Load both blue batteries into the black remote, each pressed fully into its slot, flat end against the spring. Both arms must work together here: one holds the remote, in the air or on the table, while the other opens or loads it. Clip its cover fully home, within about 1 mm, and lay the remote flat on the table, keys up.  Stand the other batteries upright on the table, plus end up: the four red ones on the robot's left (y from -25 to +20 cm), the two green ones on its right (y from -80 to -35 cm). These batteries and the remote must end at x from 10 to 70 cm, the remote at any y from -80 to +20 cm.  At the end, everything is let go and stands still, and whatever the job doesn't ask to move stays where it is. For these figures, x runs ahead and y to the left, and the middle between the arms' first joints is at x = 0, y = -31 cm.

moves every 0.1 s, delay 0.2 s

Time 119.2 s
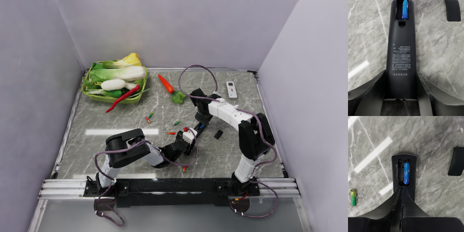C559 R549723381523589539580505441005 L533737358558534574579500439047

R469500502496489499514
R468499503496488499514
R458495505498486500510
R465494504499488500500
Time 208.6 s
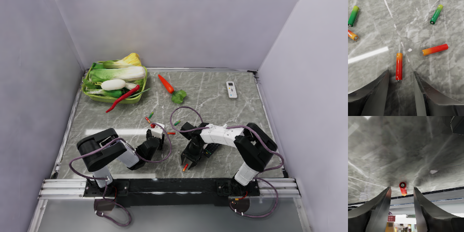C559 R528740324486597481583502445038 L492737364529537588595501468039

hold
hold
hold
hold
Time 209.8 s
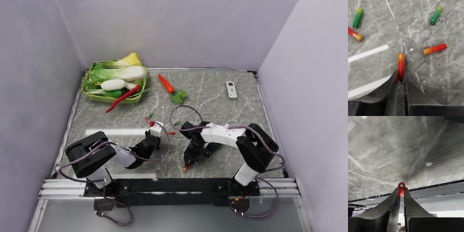C559 R528735324485597481585503448010 L490730363530539587595501467009

R501479506513484516491 L467482482484500516492
R501484504514482517491 L462486478482500519492
R499486505516481518491 L461488478480500519492
R497486508518481519491 L462489479478500520492
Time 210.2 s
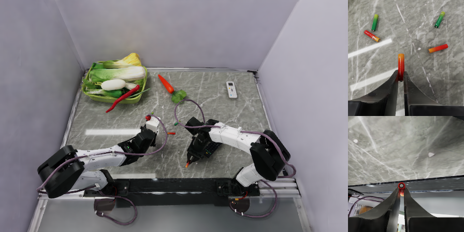C559 R530730326477597488589516457010 L484721361526548584595506468009

R496485510519481519491 L465494481476500520492
R494485511520481519491 L467496482475501519492
R493485512521481518491 L469498483474501517492
R493486512522481517491 L469499483473501516492
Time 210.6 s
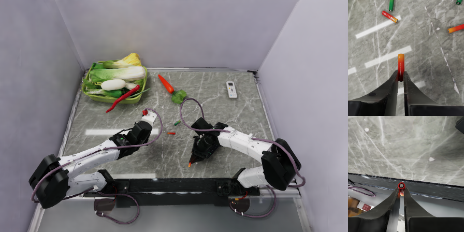C559 R532727328464593498591535477010 L473718357513568572593516467009

R492485513524481517491 L470499484473500514492
R491485514525481516491 L472497485473499513492
R489484519526482516491 L475496486473499511492
R486482524526482515491 L477496487473499510492
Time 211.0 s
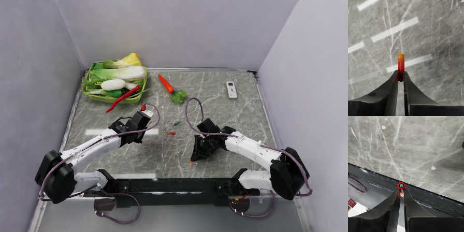C559 R533726329453588507588547499010 L464719355501585552591520465009

R480483535527483515491 L478495487473499508492
R473483543527483515491 L479495487473499506492
R475486536522487512491 L484494488479500504492
R472487539522487512491 L486494489479499503492
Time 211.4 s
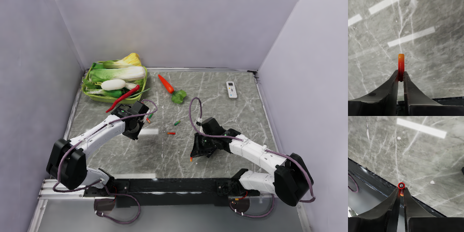C559 R531724336443580517582554522010 L458719354491596528591519464009

R469482543524487513491 L486494489479499502492
R471480540522489512491 L489493492482499502492
R469478544525489512491 L490494494481498501492
R466472549528488514491 L492494494480497501492
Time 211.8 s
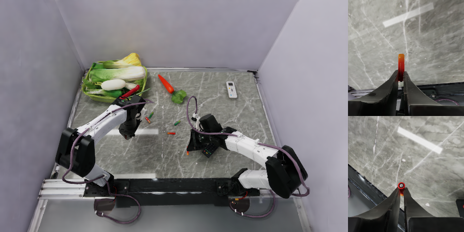C559 R527726343439576521577553534010 L454720353489599511592515463009

R468471545525489513491 L494493496483497500492
R467471549526490513491 L495495498482496500492
R466470551527490513491 L496495497480496500492
R467470548526490512491 L498494499482496500492
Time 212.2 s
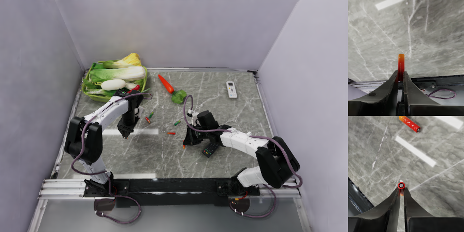C559 R522727353433570526571550549010 L451722354488599493593509465009

R466470552525491512491 L498496498482495500492
R466469553525491511491 L499495494482495500492
R464469558526491511491 L500493495482494500492
R470470547522493510491 L500492495486495500492
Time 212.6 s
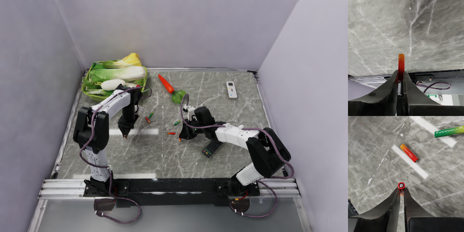C559 R517727362429563531566545560010 L451724357489597480595505469009

R470470546523493510491 L499496493489496501492
R470469547523493510491 L500499491493498501492
R466469554525492510491 L500503493494498501492
R471470546522494510491 L500502494495498501492
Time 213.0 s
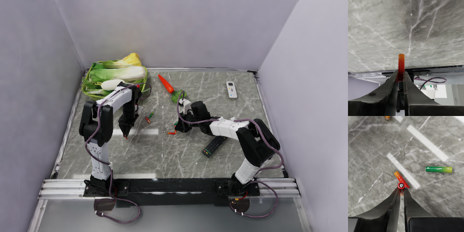C559 R511727375425556535561538570010 L451726358490595469596501472009

R471470544522494509491 L500504494496498501492
R469469544523494509491 L500503493496498501492
R464467552525494509491 L500504492496499501492
R470468543522495509491 L499503490495499501492
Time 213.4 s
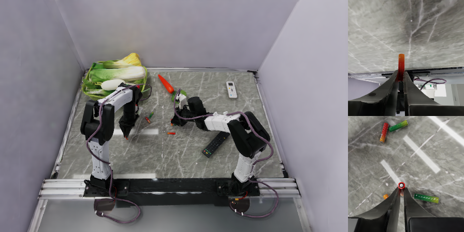C559 R505727385423550539558530576009 L451729358490595469596501472009

R470469541520496508491 L499504490495499501492
R468468541519496508491 L499504490495499501492
R463468549519496508491 L499505490496498501492
R468470539517497507491 L499503490495498501492
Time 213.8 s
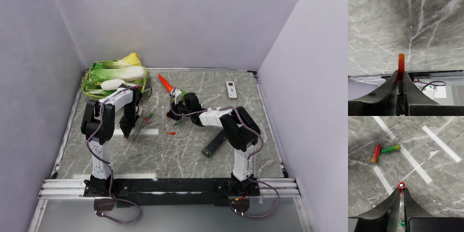C559 R500727395421545542555523580009 L451730359490595469596501472009

R468472536516497506491 L499502490495498501492
R467472535516497506491 L499501491495499501492
R461470544517497506491 L499502491495499501492
R468473535515497505491 L499500490495499501492
